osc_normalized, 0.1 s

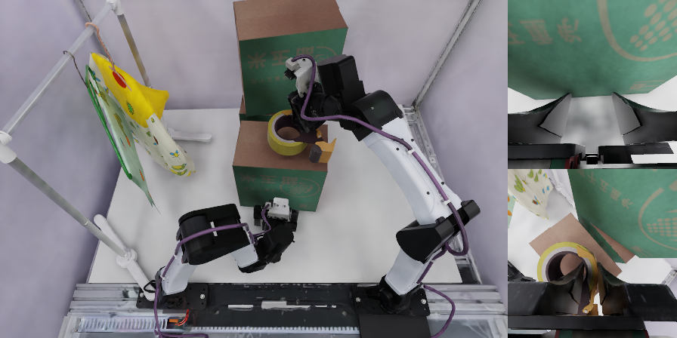R 379 -45 359, 62 53 -58, 69 -72 7, 25. L 272 4 34, 98 -11 -19, -12 -99 -2, 79. Camera -147 24 953, 53 5 -85, 3 -100 -5

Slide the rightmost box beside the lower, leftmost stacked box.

[0.029, 0.013, -0.045, -0.037, 0.024, 0.000, 1.00, -0.045, -0.005, 0.000, 0.002, 0.010, -0.033, -0.88]
